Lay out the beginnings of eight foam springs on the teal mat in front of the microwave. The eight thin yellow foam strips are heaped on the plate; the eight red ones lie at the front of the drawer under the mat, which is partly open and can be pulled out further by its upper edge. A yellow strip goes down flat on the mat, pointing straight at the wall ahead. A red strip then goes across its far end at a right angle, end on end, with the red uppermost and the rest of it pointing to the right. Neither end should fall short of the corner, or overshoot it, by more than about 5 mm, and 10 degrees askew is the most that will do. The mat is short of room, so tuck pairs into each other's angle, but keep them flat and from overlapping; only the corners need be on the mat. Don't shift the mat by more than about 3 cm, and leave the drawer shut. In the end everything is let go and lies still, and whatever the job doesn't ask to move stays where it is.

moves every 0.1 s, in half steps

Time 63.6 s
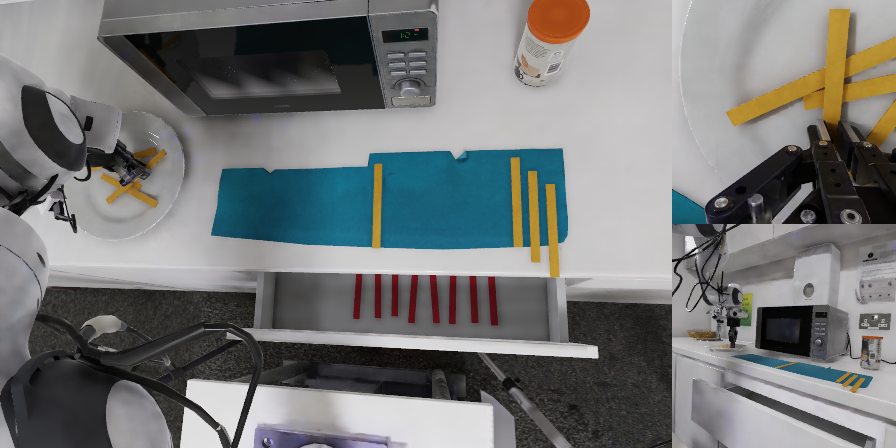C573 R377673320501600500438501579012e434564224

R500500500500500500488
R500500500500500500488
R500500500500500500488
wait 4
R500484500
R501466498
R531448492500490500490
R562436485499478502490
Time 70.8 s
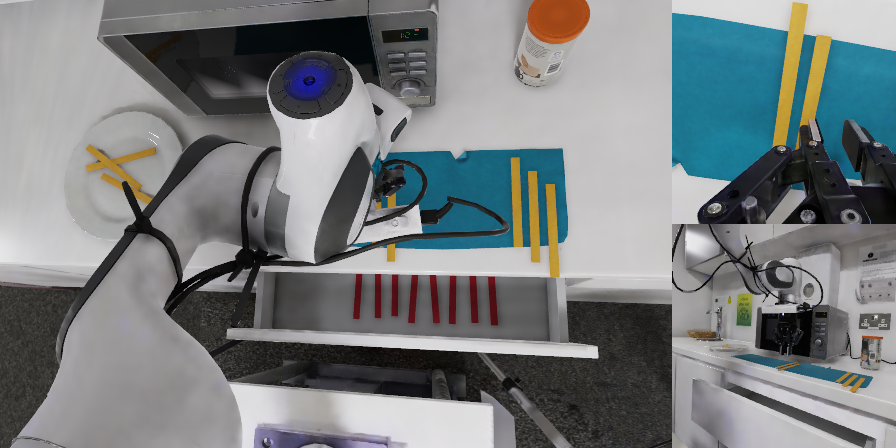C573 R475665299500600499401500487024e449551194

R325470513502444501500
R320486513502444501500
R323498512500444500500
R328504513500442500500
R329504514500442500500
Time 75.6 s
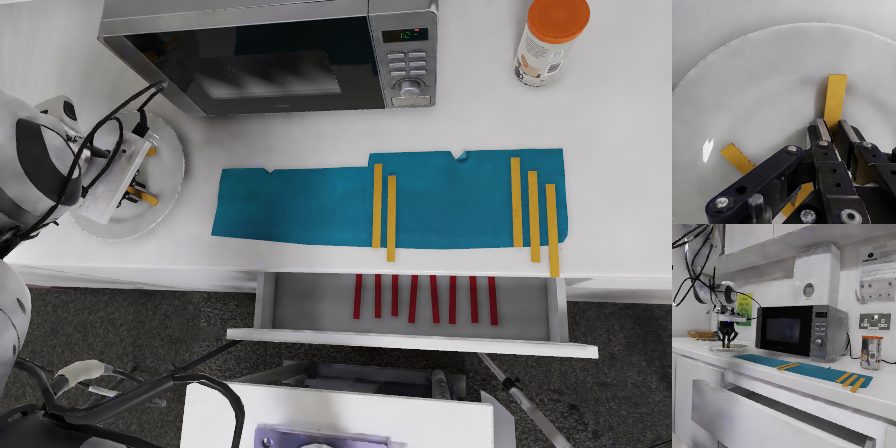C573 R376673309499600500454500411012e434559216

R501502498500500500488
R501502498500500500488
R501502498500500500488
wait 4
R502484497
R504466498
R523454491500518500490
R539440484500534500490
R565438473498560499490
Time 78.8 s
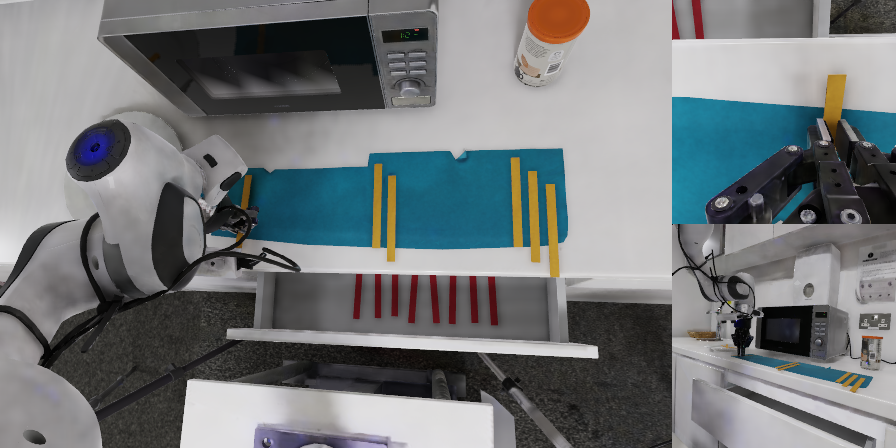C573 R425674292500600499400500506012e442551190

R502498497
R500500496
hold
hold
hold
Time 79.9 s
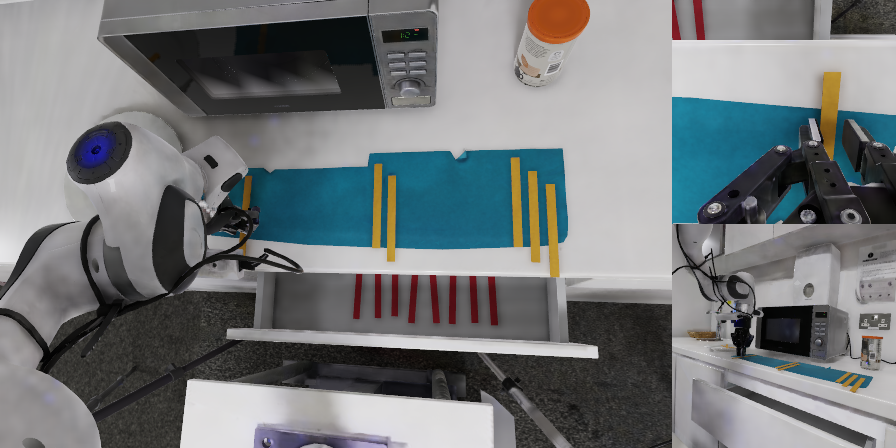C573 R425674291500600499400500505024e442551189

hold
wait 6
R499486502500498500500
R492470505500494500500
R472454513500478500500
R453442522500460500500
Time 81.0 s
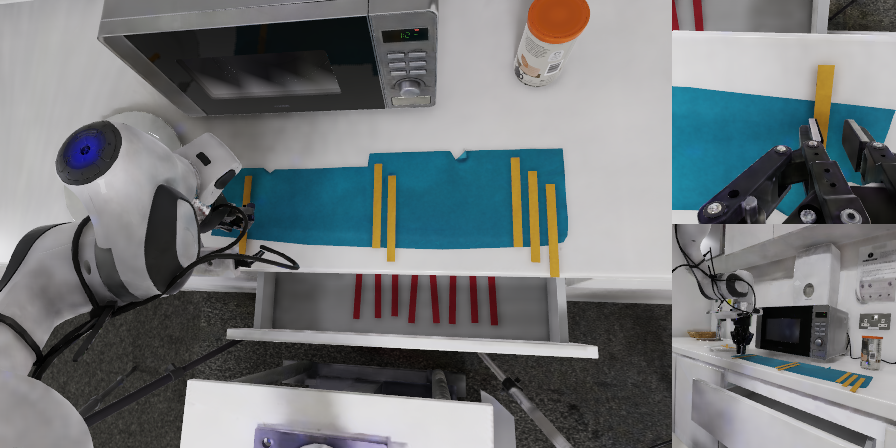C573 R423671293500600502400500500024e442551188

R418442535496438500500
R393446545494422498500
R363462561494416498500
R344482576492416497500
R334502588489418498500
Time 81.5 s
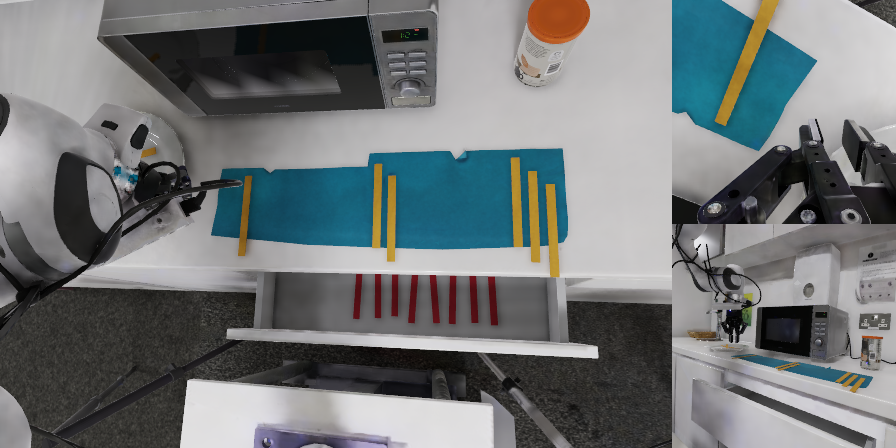C573 R401661300500600505410502456024e439552193

R329516595488418497500
R339532594487424499500
R349542593488432500500
R382552579489454498500
R410556566489472498500
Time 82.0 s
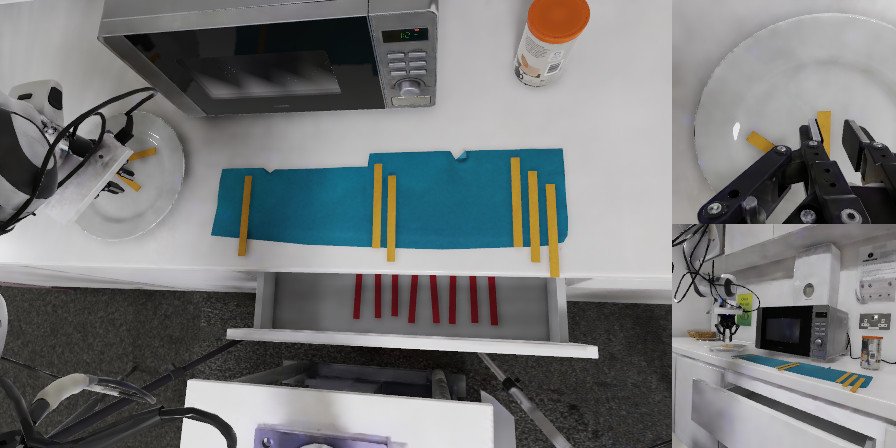C573 R373665313499600504435502424024e434558214

R445552548489486498500
R469544533492492497500
R488528523492494497500
R495516516495496497500
R497506512495496497500
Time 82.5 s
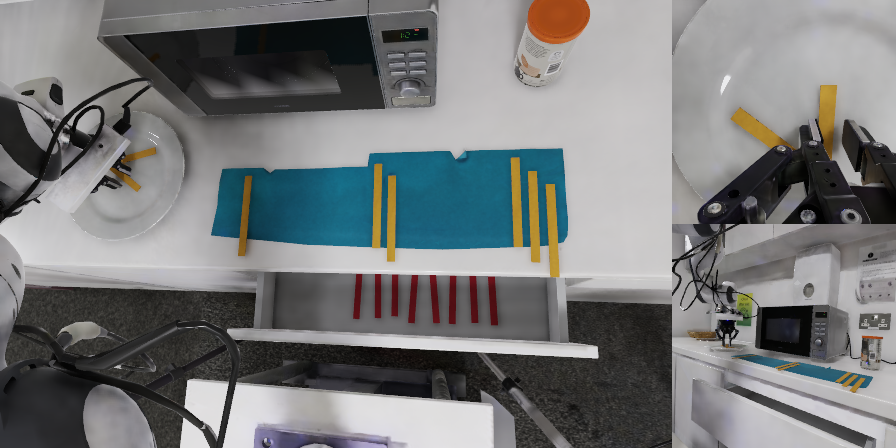C573 R368671317499600502437500422024e432563222

R499504509495496497500
R499506509495496497500
R500506507495496497500
R500508507495496497500
R500506507
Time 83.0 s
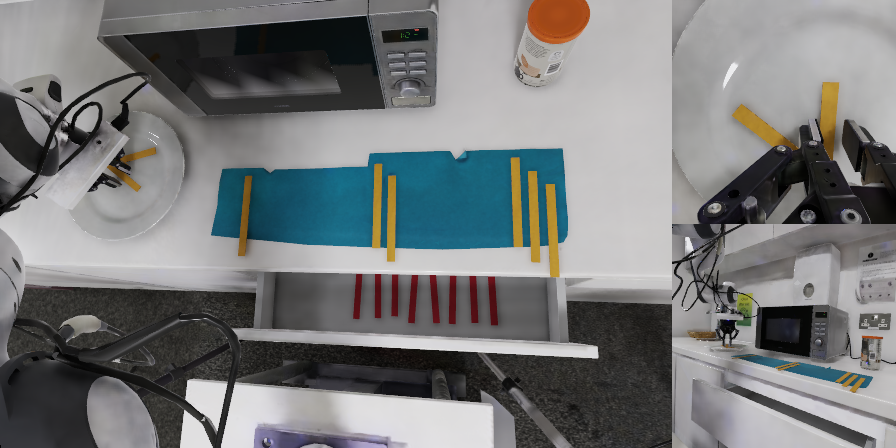C573 R368671317500600500438500421024e431564224

R501504506
hold
hold
hold
R502498497
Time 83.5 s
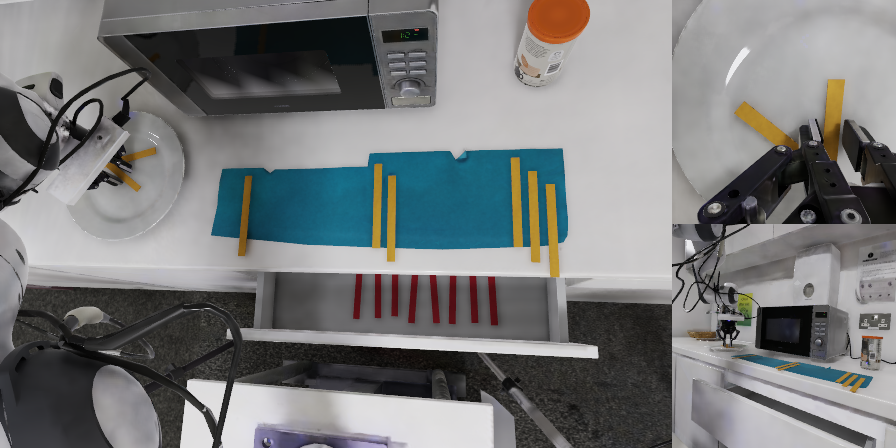C573 R367672318500600499439499421024e431565225

R502498497
R502498497
R502498497
R502498497
R502498497
R502498497
R502498497
R502498497
R502498497
R502498497
R502498497
R502500497
R502500497
hold
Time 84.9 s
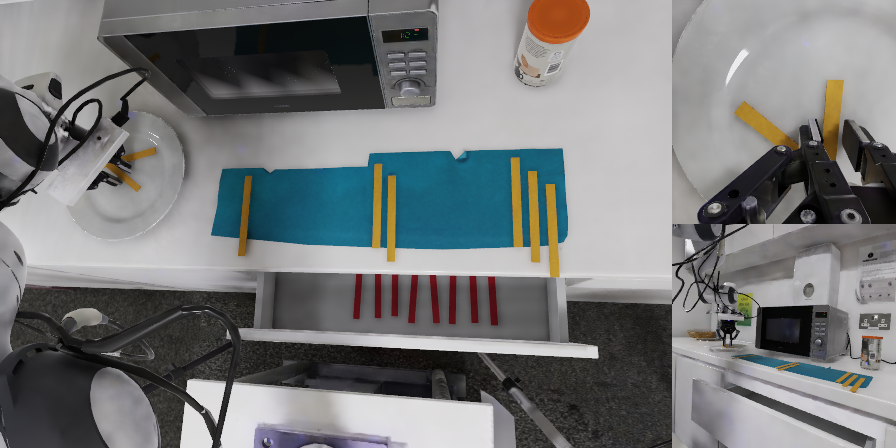C573 R368671318500600499439500421024e431565225

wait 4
R496506502
R492510505
R491510506
R491514506
R493520507
R493524507
R492526509
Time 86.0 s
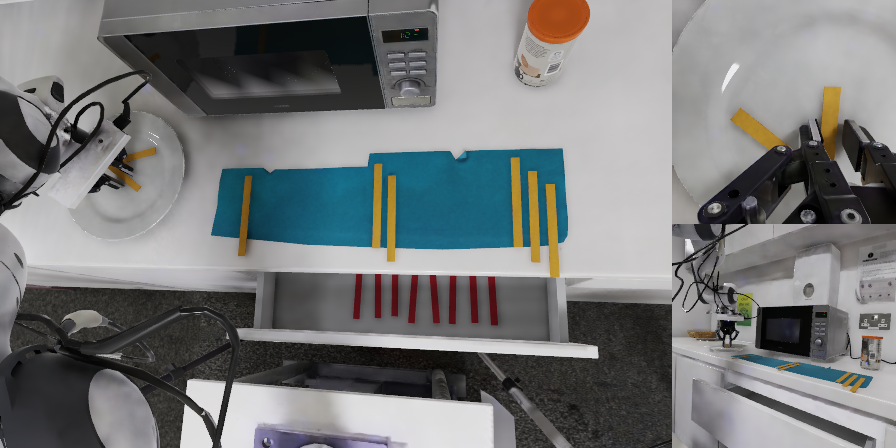C573 R368672317501600499439499421024e431565225

R490528512
R489530514
R487532516
R500500500500500500500
hold
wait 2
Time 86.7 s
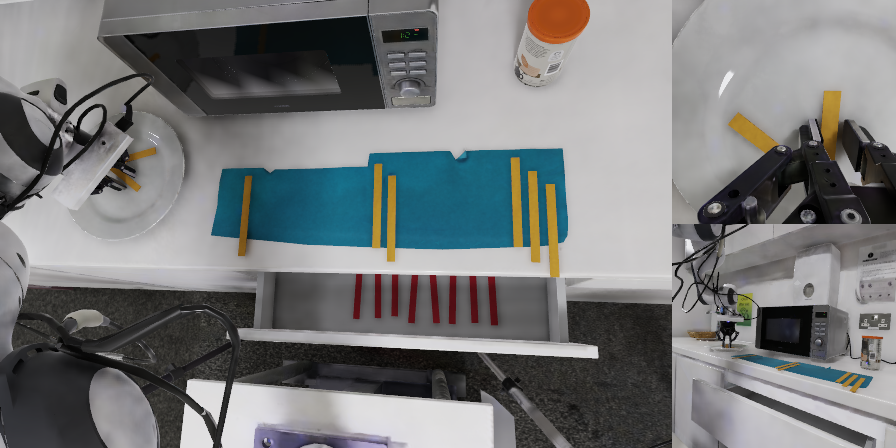C573 R368674316501600498439499421024e431565225

R500500500500500500476
R500500500500500500476
R500500500500500500479
R500502500500500500488
R500500500500500500489
R500500500500500500489
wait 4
R500484500
R501468498
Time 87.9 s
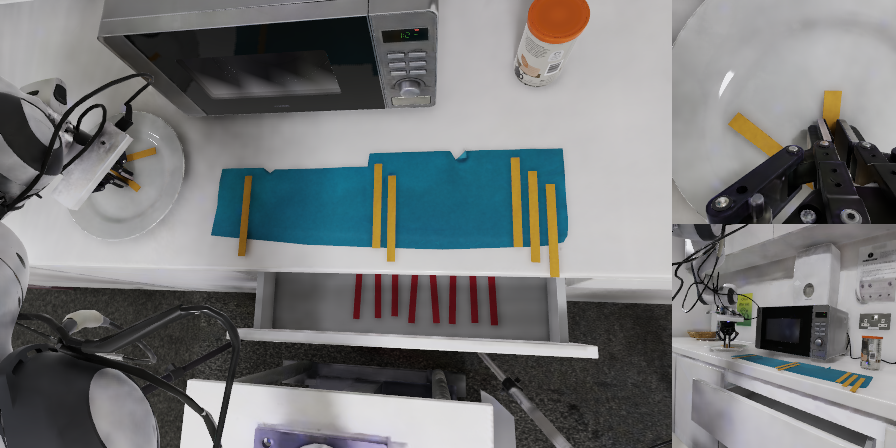C573 R368673316501600499439499421011e431564224

R521452490500512500490
R540442478500524500490
R563446462499544502490
R578456446499560502490
R608468425500570504490
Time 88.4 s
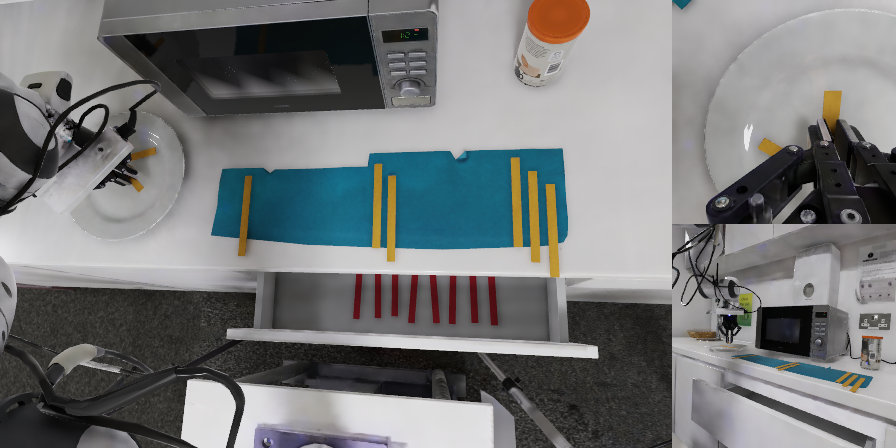C573 R378665313502600499425501434011e434559216

R635478409500574504490
R652486401502576504490
R660490399506578506490
R659496398508580505490
R656502398508578505490
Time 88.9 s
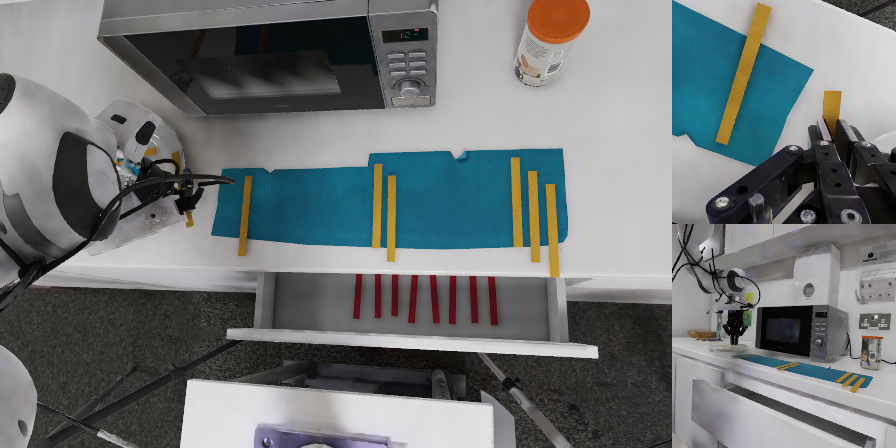C573 R404664299503600496405502470011e440552197

R642518406508568505490
R626532415510560507490
R592542435509540508490
R563546455507524507490
R529538478507514507490
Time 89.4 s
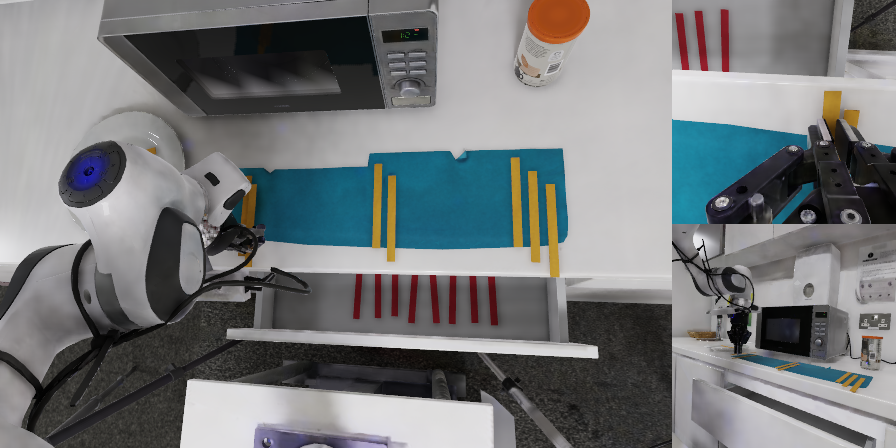C573 R431671282503600497400503502011e442551179

R506530494507508507490
R494516506506506509490
R490506512505504508490
R490498515505504508490
R489496517505504508490
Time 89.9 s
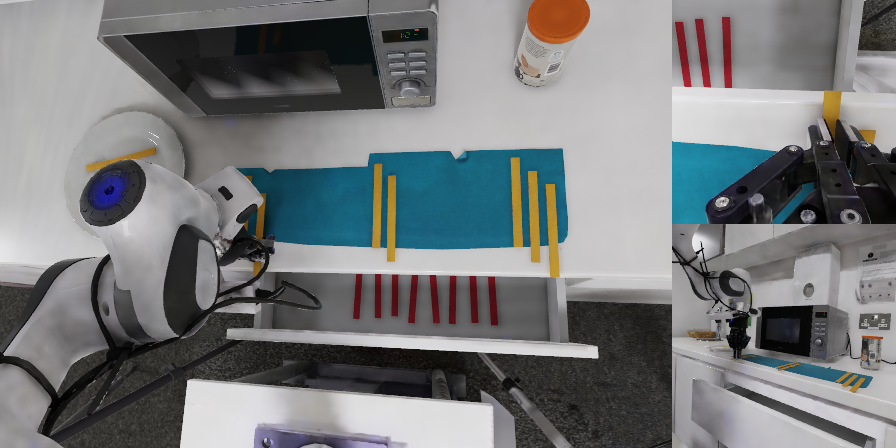C573 R432674280503600498400503503011e442551178

R489496517505504508490
R489496517505504508490
R490496515504502505490
R492498512
R493500507
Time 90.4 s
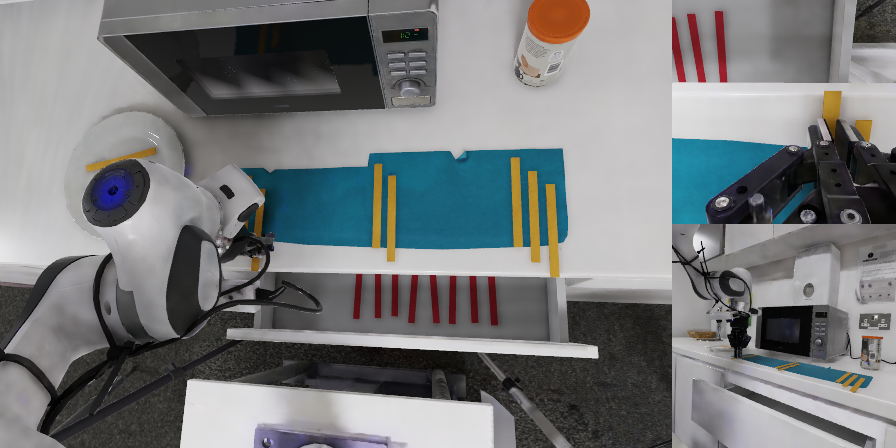C573 R432674282501600500400501505011e442551178

R495500504
R495500504
R496500502
hold
hold
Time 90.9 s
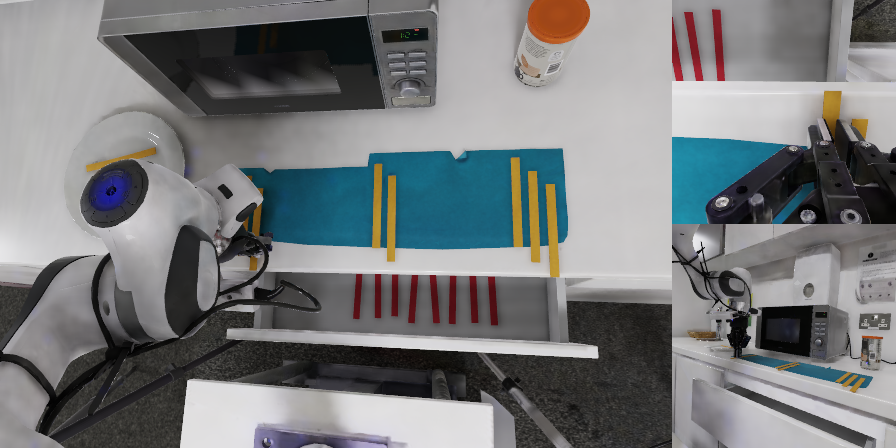C573 R431674282500600500400500504011e442551178

hold
hold
hold
hold
hold
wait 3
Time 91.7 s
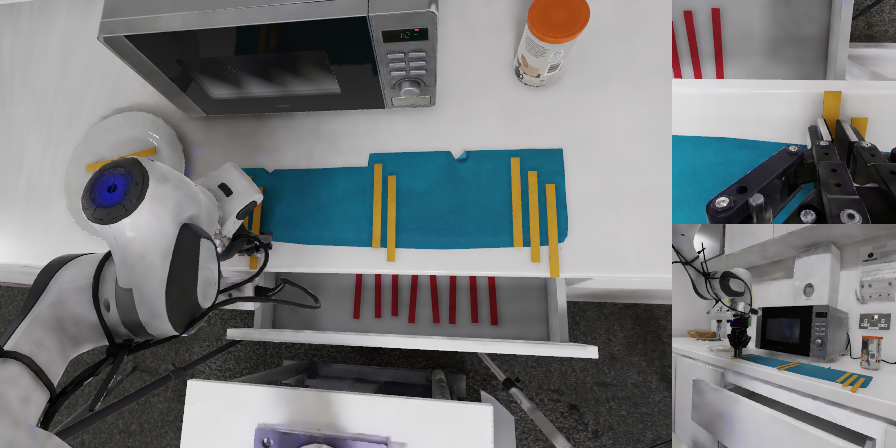C573 R431674282500600500400500504011e442551179

R501500498500502500514
R501500498500502500513
R501500498500502500513
R501500498500500500505
hold
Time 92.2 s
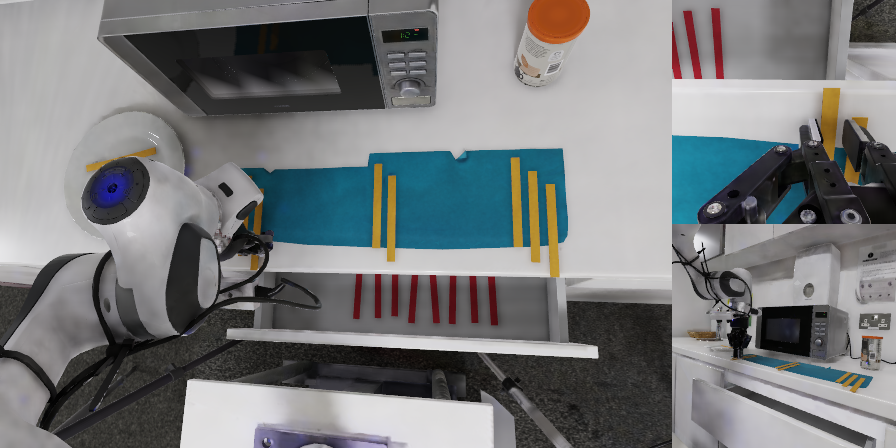C573 R431674282500600500400500504024e442551179

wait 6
R496484502500504500500
R491468506500508500500
R472452518500526500500
R457440527498542499500
R424440544498566499500
R398446558498582499500
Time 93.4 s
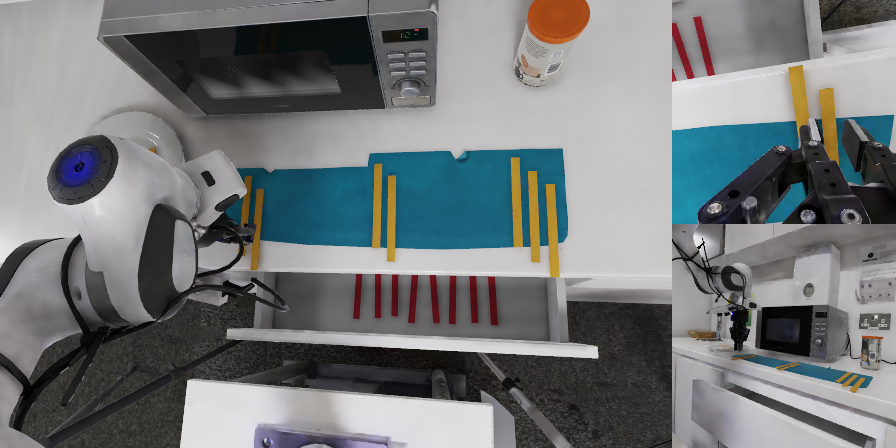C573 R424666287499600501403499525024e442551180

R368464579497590498500
R351482594496590500500
R342500608493596500500
R345508619492602497500
R345514626492600497500
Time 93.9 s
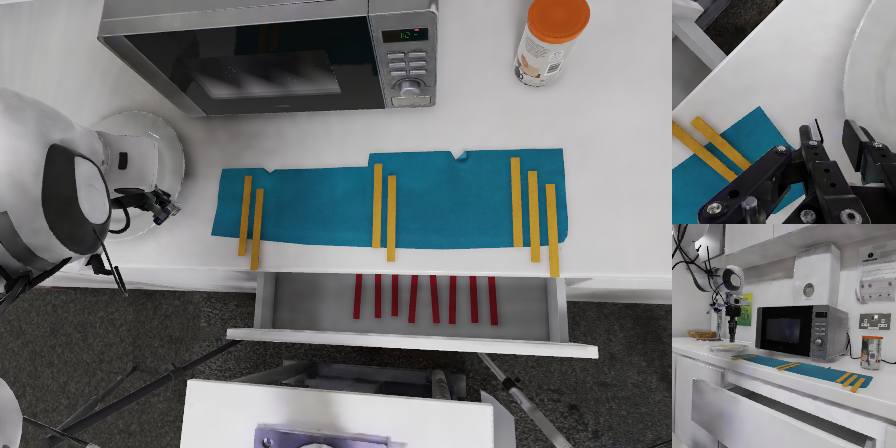C573 R396661302498600503433497574024e438553196

R341516628492596497500
R345524622492588497500
R354532615495580497500
R382542598495556497500
R409548582496534495500
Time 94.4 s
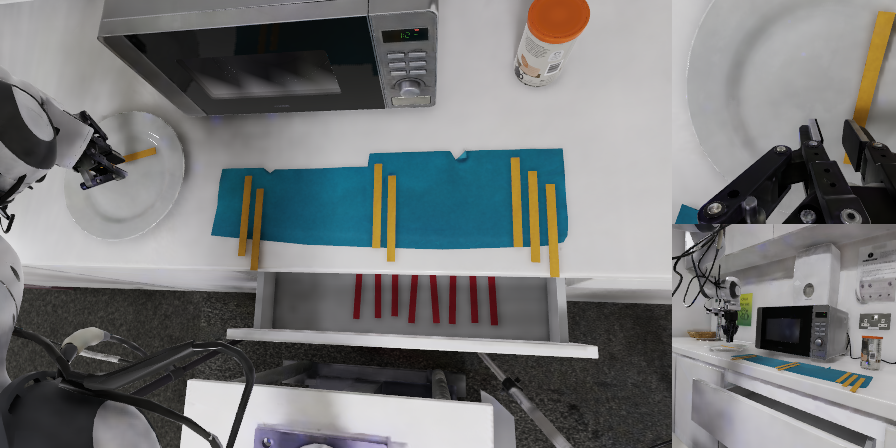C573 R370666320497600500474499596024e434562222

R446544558497518493500
R471536541500512493500
R490520527500508493500
R498504518502506494500
R501494513502506494500
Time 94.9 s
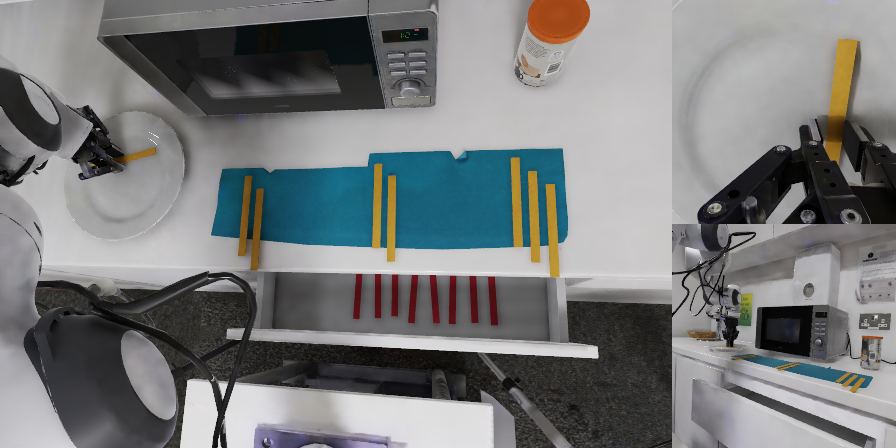C573 R364672325497600499478501598024e431569231

R502492508503504492500
R501494506503504492500
R501496506503504492500
R500496504502504494500
R500498504
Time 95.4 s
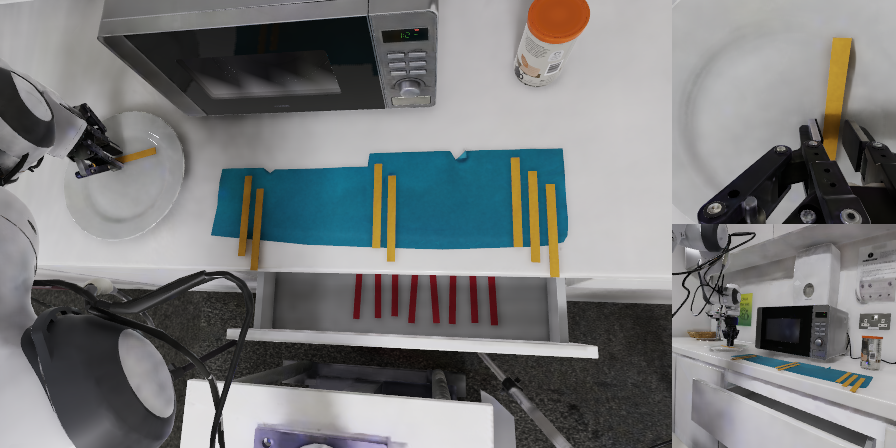C573 R364671325500600500480500598024e430569231

hold
hold
hold
hold
hold
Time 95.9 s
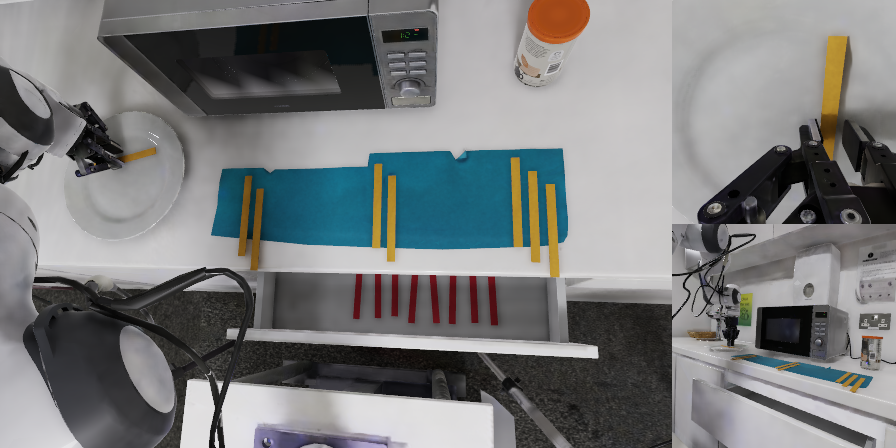C573 R365671326500600500480500598024e430570232

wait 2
R499504502
R498508506
R498510506
R498514506
R498516503
R498516503
R497518505
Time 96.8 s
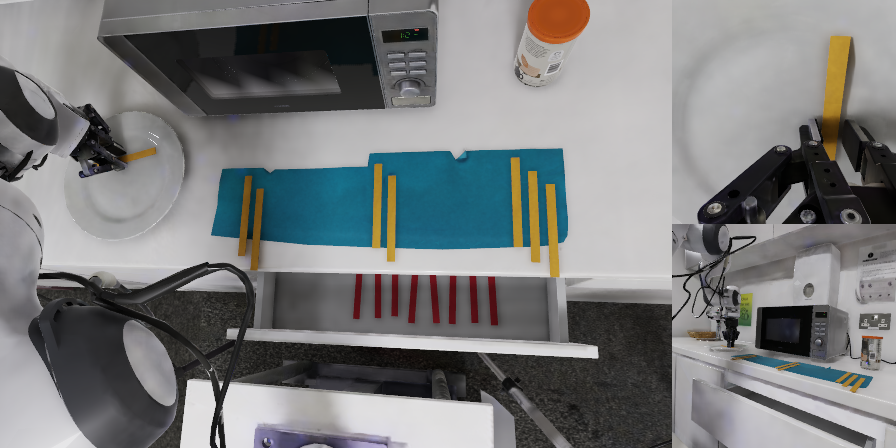C573 R365673326501600499480501598024e430571233

R497518505
R497522505
R500500500500500500500
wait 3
R500500500500500500476
R500500500500500500476
R500500500500500500479
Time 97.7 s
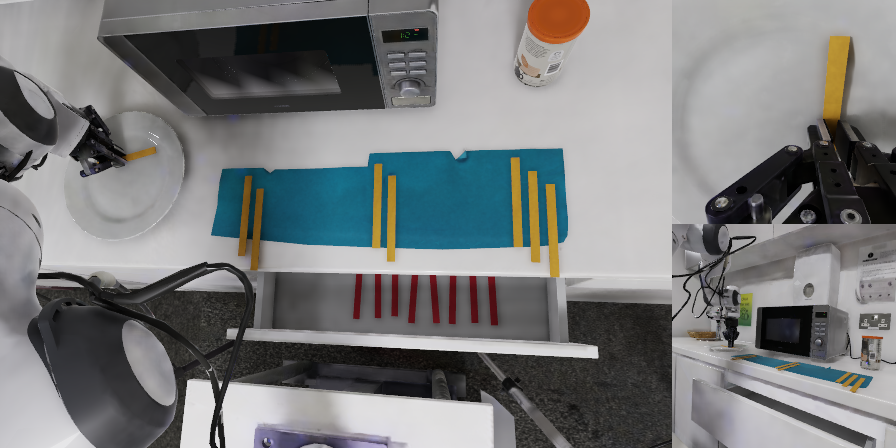C573 R365673326501600499480501598012e430571233

R501500498500500500488
R501500498500500500489
R500500500500500500489
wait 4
R501484498
R501468498
R527450491500490500490
R551436483500480500490
R598438466499462502490
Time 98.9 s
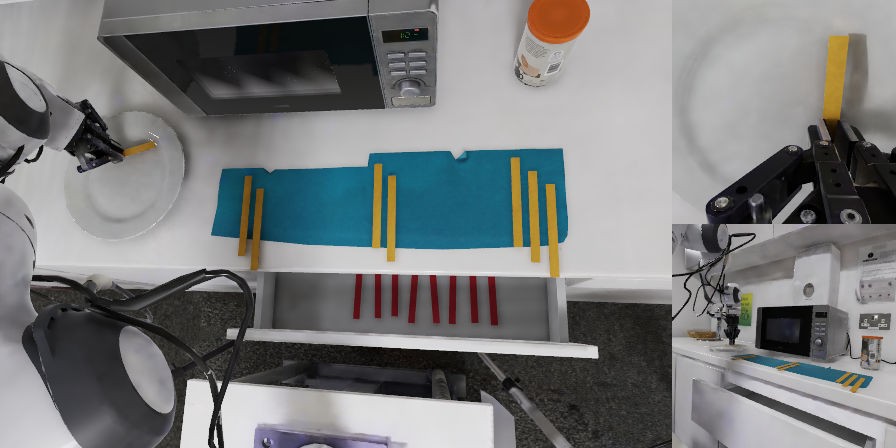C573 R368668327502600500476501597011e431569230

R635446449498448503490
R667464429498444503490
R682478417500446504490
R685490412501444506490
R683496411503442507490
